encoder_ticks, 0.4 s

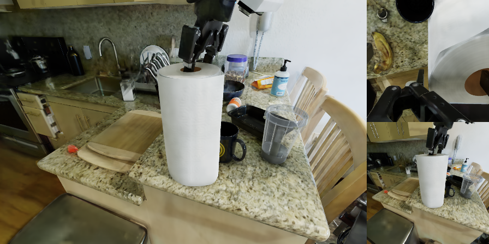R joints 8 3 21 -97 -4 115 13, 573 297 267, 24 8 -97, -28 96 1, 76. Camera 263 572 384, 69 -51 -52, -61 -79 -3
2136,2085,2287,945,2005,3357,2193,76

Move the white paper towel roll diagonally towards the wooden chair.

2131,2071,2284,922,2006,3368,2192,75
